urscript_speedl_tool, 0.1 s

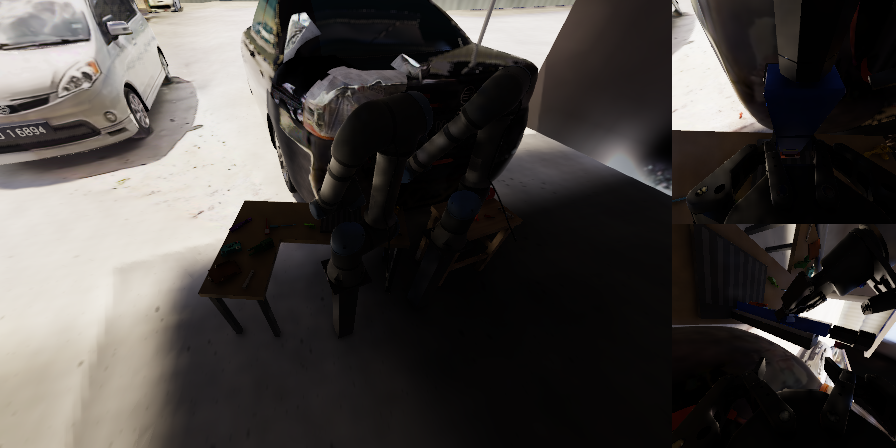R 117 650 1064, -85 52 11, -53 -82 -20, 88. L 29 734 1011, 2 70 71, 100 0 -2, 45. Camera 1448, 0 71 70, 100 0 0

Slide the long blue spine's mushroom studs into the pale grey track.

speedl(in_tool([0.000, 0.000, 0.000, 0.00, 0.00, 0.00]), a=5) # right
rq_move(0) # right
speedl(in_tool([-0.021, -0.002, 0.024, -0.03, -0.01, -0.04]), a=5) # left
rq_move(240) # left
